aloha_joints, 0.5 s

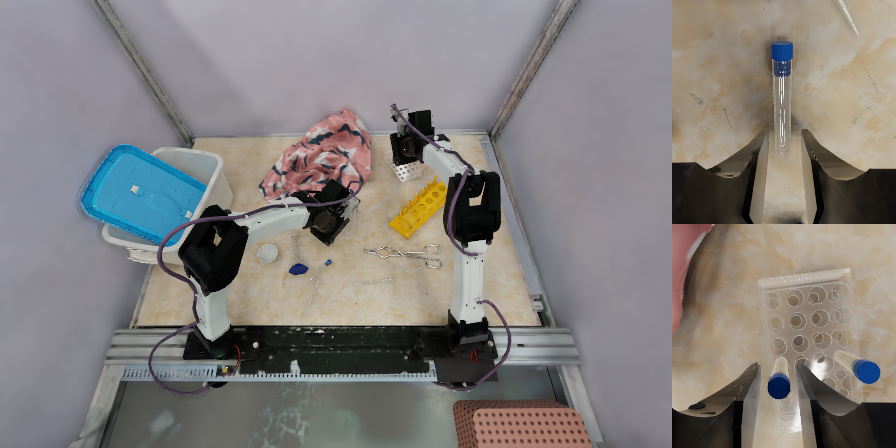R joints 9 132 108 -23 -7 -8, 581 -211 68, 66 22 -72, 31 -95 0, 26. L joints -43 113 78 -33 -1 0, 306 27 23, 27 -23 -94, -68 -74 -1, 24. Camera -107 -23 859, 48 3 -87, 0 -100 -3
[-0.750, 1.976, 1.354, -0.583, -0.022, -0.001, 0.27, 0.153, 2.296, 1.889, -0.394, -0.125, -0.142, 0.29]

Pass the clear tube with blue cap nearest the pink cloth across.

[-0.738, 2.019, 1.360, -0.583, -0.005, 0.005, 0.00, 0.157, 2.290, 1.906, -0.409, -0.122, -0.139, 0.29]
